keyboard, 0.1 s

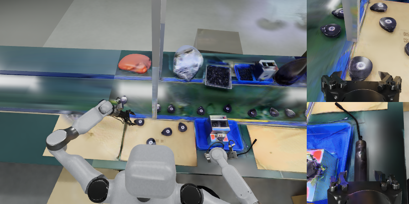R 479 1180 347, 43 86 27, 9 25 -96, 63. L -146 1192 634, 63 77 9, 14 0 -99, 88. Camera 1243, 0 83 56, 100 0 0

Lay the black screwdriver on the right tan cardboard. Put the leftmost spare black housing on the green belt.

R> d6 f11 w3 e2 l1 L> d9 f10 w1
